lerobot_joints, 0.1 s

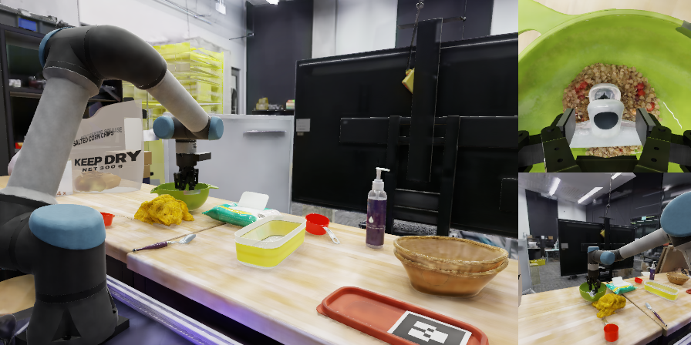R joints -172 -64 89 -116 -90 91, 620 221 59, 2 0 -100, -99 -12 -1, 55. Camera -390 -574 308, 89 44 -13, 45 -90 2
{"j1.pos": -171.9, "j2.pos": -64.1, "j3.pos": 89.0, "j4.pos": -115.7, "j5.pos": -90.4, "j6.pos": 91.0, "grip.pos": 64}

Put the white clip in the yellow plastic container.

{"j1.pos": -171.9, "j2.pos": -63.8, "j3.pos": 89.7, "j4.pos": -116.8, "j5.pos": -90.4, "j6.pos": 90.9, "grip.pos": 17}
